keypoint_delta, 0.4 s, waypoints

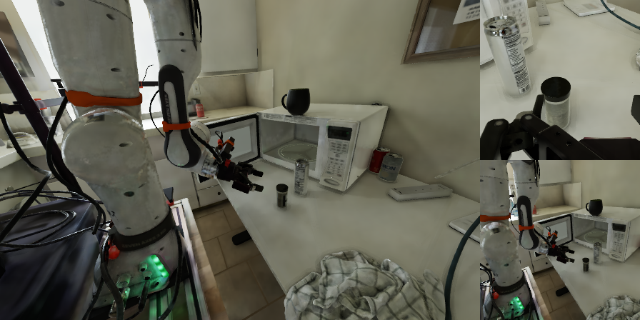R 55 332 521, 93 36 -9, -12 5 -99, 89. Camera 468, -4 42 91, 100 9 0

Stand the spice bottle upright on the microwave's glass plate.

R548577514491502520514491518
